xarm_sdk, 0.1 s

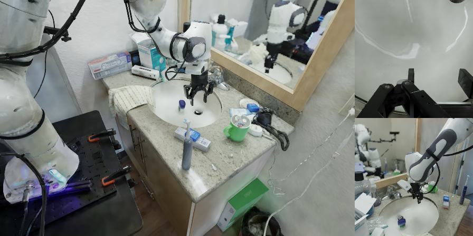R 620 43 23, -3 -17 -99, 99 -17 0, 65. Camera 170 -516 606, 37 61 -70, 87 -50 2
arm.set_servo_cartesian([620.3, 43.0, 22.8, -179.9, 9.7, 80.3])
arm.set_gripper_position(620)

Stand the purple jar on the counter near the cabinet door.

arm.set_servo_cartesian([620.9, 75.5, 0.2, -180.0, 3.6, 76.5])
arm.set_gripper_position(612)
